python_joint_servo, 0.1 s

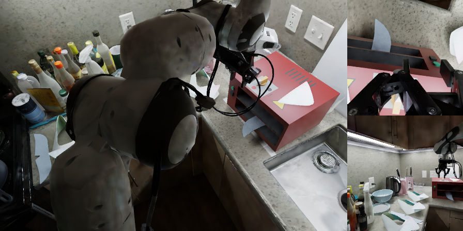R joints -11 24 -20 -90 11 115 14, 615 -302 256, 5 1 -100, 72 70 4, 48. Camera -11 -174 862, 60 13 -79, 8 -99 -10
arm.servo_j([-0.184, 0.417, -0.344, -1.571, 0.199, 2.006, 0.243])
arm.gripper.move(0.048)

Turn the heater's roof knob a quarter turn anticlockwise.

arm.servo_j([-0.251, 0.578, -0.354, -1.313, 0.231, 1.892, 0.281])
arm.gripper.move(0.045)
